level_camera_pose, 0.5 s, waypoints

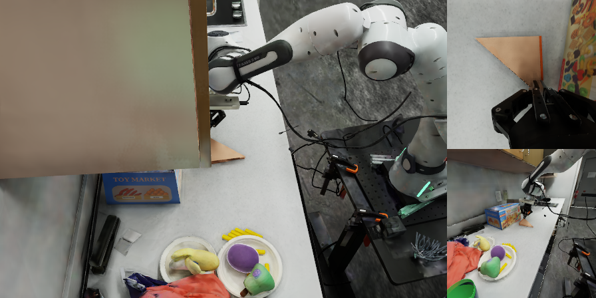R -60 1022 897, -14 95 -28, -97 -19 -17, 9. Camera 1064, 1 78 63, 100 -1 0
R485755474486595472403481483009

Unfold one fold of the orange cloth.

R488753474487596473403483484000
